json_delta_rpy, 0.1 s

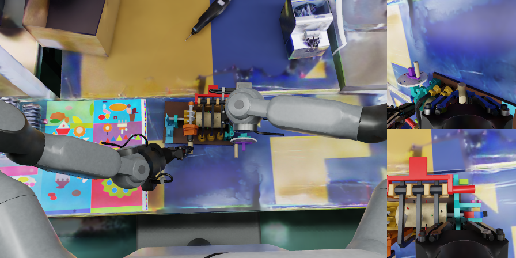R 446 -112 84, 18 0 -98, -5 -100 -1, 10. L 361 27 69, 31 -57 -76, 5 81 -59, 15. Camera 136 23 1135, 26 -1 -96, -3 -100 0

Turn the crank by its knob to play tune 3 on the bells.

{"right": {"grip": 0.00}, "left": {"grip": 0.36}}
